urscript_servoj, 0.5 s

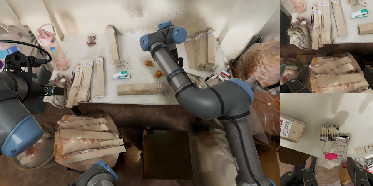R joints -66 -148 -36 -119 85 -9, 694 -173 106, -46 -31 -83, 55 -84 0, 50. L joints -45 -53 -111 -84 71 41, 371 371 431, 48 2 -88, 0 -100 -3, 88. Camera 74 39 958, 49 1 -87, 3 -100 1
servoj([-1.1580, -2.5811, -0.6303, -2.0832, 1.4818, -0.1562]) # right
rq_move(110) # right
servoj([-0.7812, -0.9224, -1.9415, -1.4620, 1.2438, 0.7208]) # left
rq_move(0) # left

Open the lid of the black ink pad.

servoj([-1.0865, -2.1786, -1.2450, -1.6167, 1.2902, -0.0602]) # right
rq_move(109) # right
